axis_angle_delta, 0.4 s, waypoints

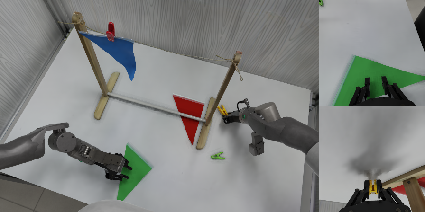R 535 -121 25, 29 30 -91, -71 70 1, 15. L 214 167 38, -2 -71 -70, -100 2 1, 25. Camera 134 23 897, 38 13 -92, 31 -95 0

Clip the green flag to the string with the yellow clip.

right position: 0.2 0.0 0.7; rotation: 0.59 -0.36 -0.73 0.3; gripper: 1.1
left position: 2.7 0.6 1.2; rotation: -0.16 -0.10 -0.98 5.7; gripper: 2.5
